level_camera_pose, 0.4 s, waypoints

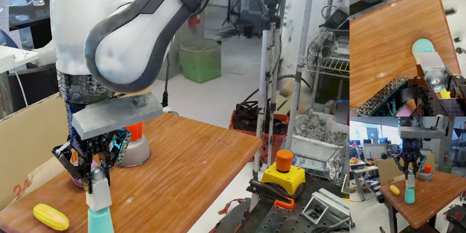R -137 434 621, 0 100 0, -79 0 -61, 30. Camera 559, 0 44 90, 100 0 0
R466608405500600500421500439030

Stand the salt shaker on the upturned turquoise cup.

R465611405500600500421500439000
